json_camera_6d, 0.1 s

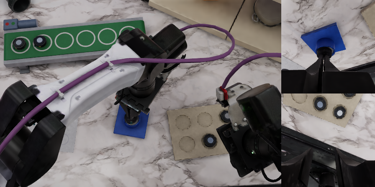R 210 126 741, -17 6 98, 87 -46 18, 43. L -18 42 838, 0 35 94, 84 51 -19, 0. Camera 853, 1 -35 -94
{"right": {"position": [0.210, 0.126, 0.741], "rotation": [-0.460, -0.887, -0.023, 0.871, -0.456, 0.184], "gripper": 0.043}, "left": {"position": [-0.018, 0.042, 0.838], "rotation": [0.545, -0.787, 0.289, 0.838, 0.511, -0.192], "gripper": 0.000}}

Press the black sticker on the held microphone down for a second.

{"right": {"position": [0.210, 0.126, 0.741], "rotation": [-0.460, -0.888, -0.023, 0.871, -0.456, 0.184], "gripper": 0.044}, "left": {"position": [-0.026, 0.040, 0.826], "rotation": [0.558, -0.777, 0.292, 0.830, 0.525, -0.191], "gripper": 0.000}}
